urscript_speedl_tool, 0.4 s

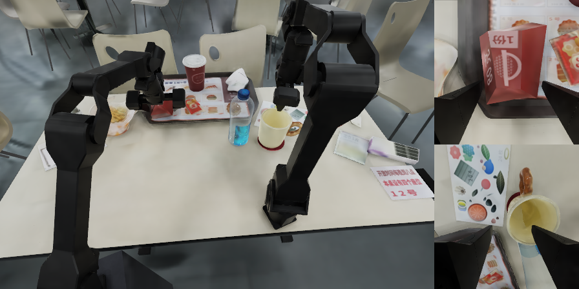R 189 409 495, 0 100 1, -22 0 -98, 55. L -197 509 570, -2 94 35, 100 0 6, 85. Camera 547, 0 78 63, 100 0 0

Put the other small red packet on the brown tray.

speedl(in_tool([0.000, 0.000, 0.000, 0.00, 0.00, 0.00]), a=5) # right
rq_move(89) # right
speedl(in_tool([-0.003, 0.001, -0.045, 0.00, 0.00, 0.00]), a=5) # left
rq_move(2) # left
